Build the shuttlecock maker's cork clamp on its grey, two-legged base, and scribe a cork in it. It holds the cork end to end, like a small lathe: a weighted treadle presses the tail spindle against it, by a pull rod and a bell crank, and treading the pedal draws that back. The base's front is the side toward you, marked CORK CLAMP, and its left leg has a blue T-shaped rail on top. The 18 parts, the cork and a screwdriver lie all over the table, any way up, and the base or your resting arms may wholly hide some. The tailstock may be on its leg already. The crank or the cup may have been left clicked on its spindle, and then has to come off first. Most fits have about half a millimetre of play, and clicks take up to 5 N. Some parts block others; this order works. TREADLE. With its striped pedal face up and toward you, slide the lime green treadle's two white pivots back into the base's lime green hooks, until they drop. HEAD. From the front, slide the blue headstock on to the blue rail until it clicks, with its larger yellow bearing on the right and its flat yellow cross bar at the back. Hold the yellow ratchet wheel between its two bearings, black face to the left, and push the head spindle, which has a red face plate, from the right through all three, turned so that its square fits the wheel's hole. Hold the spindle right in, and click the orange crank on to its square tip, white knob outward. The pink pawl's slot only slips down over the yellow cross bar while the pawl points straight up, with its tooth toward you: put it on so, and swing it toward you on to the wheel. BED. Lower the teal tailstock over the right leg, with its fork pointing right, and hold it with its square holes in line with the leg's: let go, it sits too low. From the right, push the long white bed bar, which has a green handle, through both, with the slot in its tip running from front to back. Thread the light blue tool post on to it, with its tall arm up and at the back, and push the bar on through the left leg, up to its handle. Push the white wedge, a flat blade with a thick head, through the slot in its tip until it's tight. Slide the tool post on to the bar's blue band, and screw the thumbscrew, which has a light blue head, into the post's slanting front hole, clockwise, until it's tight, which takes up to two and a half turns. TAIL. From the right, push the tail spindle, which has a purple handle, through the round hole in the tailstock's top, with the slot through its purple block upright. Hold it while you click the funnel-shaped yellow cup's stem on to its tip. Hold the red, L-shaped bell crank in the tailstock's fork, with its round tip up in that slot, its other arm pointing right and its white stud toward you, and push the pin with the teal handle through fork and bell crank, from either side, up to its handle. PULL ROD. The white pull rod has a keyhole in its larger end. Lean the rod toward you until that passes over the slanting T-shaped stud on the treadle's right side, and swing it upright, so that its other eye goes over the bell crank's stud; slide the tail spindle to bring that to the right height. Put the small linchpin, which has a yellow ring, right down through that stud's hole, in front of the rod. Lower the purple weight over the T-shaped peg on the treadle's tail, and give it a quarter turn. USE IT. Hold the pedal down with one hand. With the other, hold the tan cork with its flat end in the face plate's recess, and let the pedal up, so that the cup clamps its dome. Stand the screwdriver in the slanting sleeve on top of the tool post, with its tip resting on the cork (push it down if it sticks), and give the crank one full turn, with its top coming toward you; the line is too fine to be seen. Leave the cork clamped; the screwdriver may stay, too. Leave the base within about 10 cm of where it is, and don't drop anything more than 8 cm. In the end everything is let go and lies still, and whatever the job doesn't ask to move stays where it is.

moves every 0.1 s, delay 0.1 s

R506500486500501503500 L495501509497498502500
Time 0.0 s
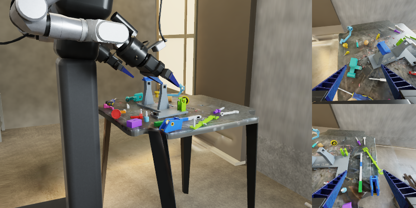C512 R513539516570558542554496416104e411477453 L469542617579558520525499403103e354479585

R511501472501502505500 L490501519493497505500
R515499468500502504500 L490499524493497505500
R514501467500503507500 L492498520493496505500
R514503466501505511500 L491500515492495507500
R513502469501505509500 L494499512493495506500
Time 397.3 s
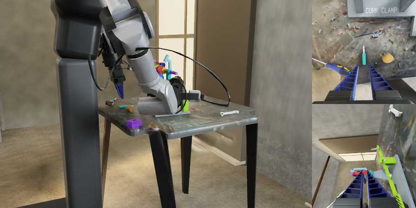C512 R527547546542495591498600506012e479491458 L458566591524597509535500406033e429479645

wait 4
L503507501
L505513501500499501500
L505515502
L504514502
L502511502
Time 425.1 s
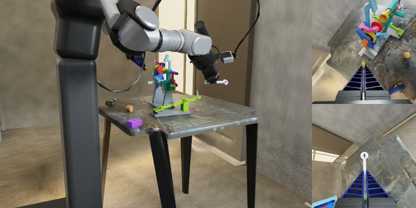C512 R562542553548555568517570431008e484490460 L487534624562575475448515416007e396440661

R487499495506502503494 L504493477497500495495
R486501495506502504494 L505493478497499495495
R482499495509502506494 L508492471497499494495
R477504492509503507494 L509490464496500493495
R487502495505502504494e486502494 L507493478497500495494
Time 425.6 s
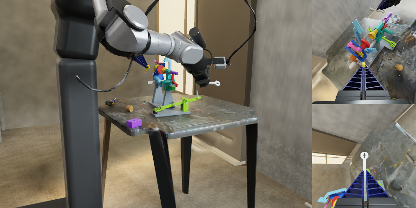C512 R553542550546549574507581442008e476490454 L490530609570566472451515414007e391452658

R484503495506501505494 L507495478497499496494
R480502495509502506494 L510494472497499495494
R476508491509503508494 L511492464496500493494
R485504496506502505494 L507496478498500496494e496528486
R486505495505502505494 L507497477498499497494
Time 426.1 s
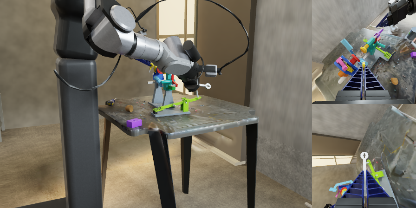C512 R543544548544544579497588453008e468491450 L494527596576557469453515413007e390466653

R480506495508502507494 L512495472497499495494
R474511493509502509494 L512495465496500494494
R484508494506502506494 L507498479498500496494
R484509494505501506494 L508500479498500497494
R478511495508501507494 L513500473498500496494
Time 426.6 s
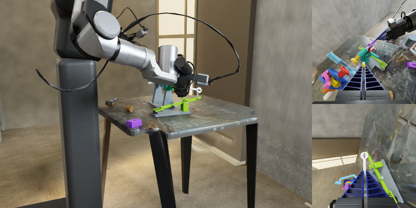C512 R533547546541538583485593465008e457494452 L499525582581549467455514412007e390482642

R472516494509502509494 L515498466497500495494
R483512495505502506494 L510499479499500497494
R483514496504501506494 L510501479499500498494
R477517498507501507494 L515502474498499496494
R473522498507501508494 L515502470497500496494
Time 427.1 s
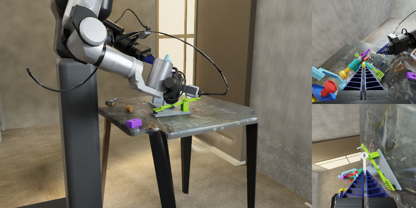C512 R522553544538531587474594477008e448497456 L506524569584542466457514411007e394494631

R483516498505501506494 L510503480
R489512501503501504494 L510503486500500498494
R490511503502501502494 L511504487e506510483
R491510504502500502494 L510504488
R493509503 L508503491499500499494
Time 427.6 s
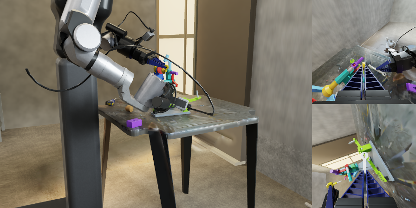C512 R513560545536528589466593485008e444499462 L511526559586538465458513410007e398501621

R496506503501500501494 L506502494
R497504504 L505504496
R498503505 L505504498
R499503506 L505503499
R499503506 L505502499
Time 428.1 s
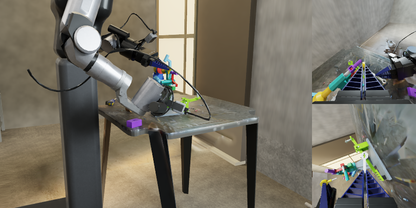C512 R511562546536527590465593486008e444500464 L514527556586537465458513410007e400502618

R499503505 L505502498
R498503505 L505503498
R498503505e503499497 L504502499
R499502503e503499496 L503501500
R499502501
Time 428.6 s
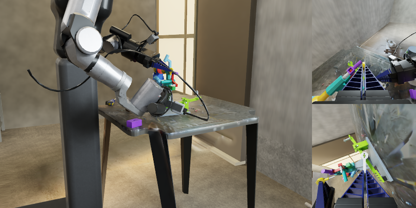C512 R510563549536527590465593487008e444500465 L516528556586537465458513410007e401503617

hold
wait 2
R501501500499501500494
R501502500498501499494
hold
hold
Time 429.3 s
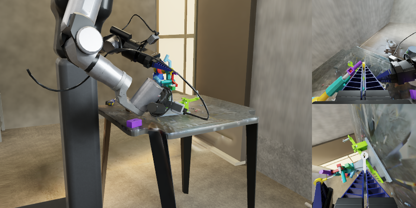C512 R510564549536528589465593485008e444500465 L516528556586537465458513410007e402503617

hold
hold
R499500500
R499499500
hold
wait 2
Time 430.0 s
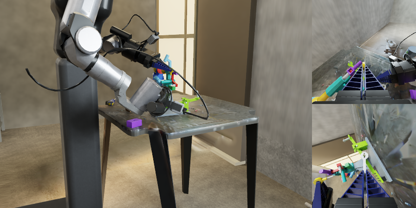C512 R510564549537528589466593485008e444500464 L516528556586537465458513410007e402503617

hold
R499500502
R498500505
R498500504
R498500505
R498500505
R498499505
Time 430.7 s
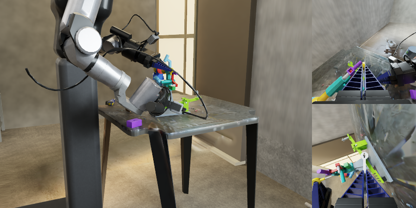C512 R510564551537528589466593485008e443500465 L516528556586537465458513410007e402503617

R499499503
hold
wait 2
R499500502
R498500504
R498500505
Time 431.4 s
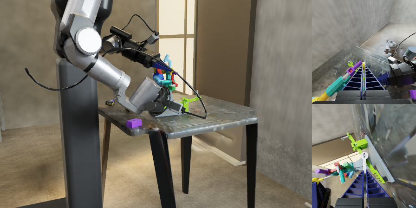C512 R509564552537528589465593485008e443501466 L516528556586537465458513410007e402503617

R498499505
R499499503
hold
hold
hold
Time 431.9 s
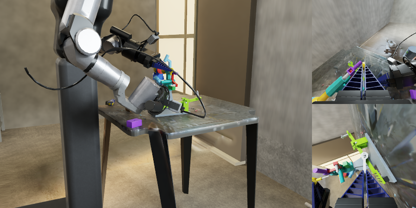C512 R509564554537528589466593485008e443500465 L516528556586537465458513410007e402503617

R501498501498501507494
R502496501496502513494
R502494501494501514494
R502494501494500515494
R503494502493499515494
R503494502493499515494
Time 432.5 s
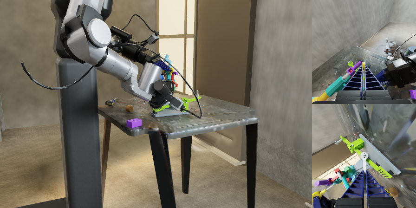C512 R510561554530544585442579480007e453495455 L516528556586537465458513410007e402503617

R503494502494498515494
R503495503494498515494
R504496503493498515494
R503495503493498515494
R504496503494498513494e529487507
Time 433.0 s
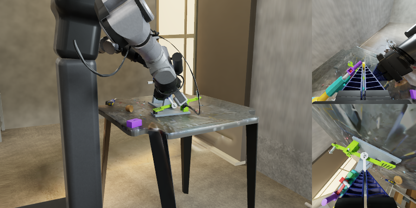C512 R512559555514560579421555472007e480482447 L516528556586537465458513410007e402503617

R504497502495498512494e516495508
R504499501496500510494
R504499501495500510494
R504499502494500511494
R504498501495500510494
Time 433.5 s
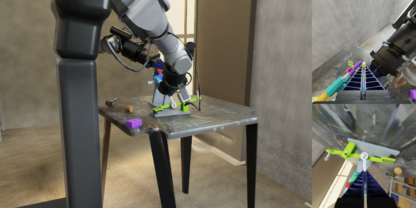C512 R514557556499568573411534468007e491478450 L516528556586537465458513410007e402503617

R502499500498499505494
hold
hold
hold
hold
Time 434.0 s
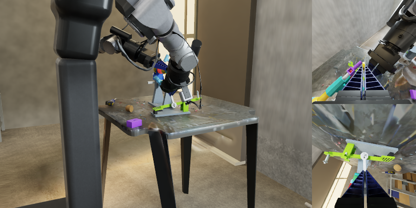C512 R515557556494570572410527466007e494477453 L516528556586537465458513410007e402503617

R501500500498501504494
R503500500496501508494
R503500501496500509494
R504501501496500509494
R504501501496500509494
R503500501496500509494
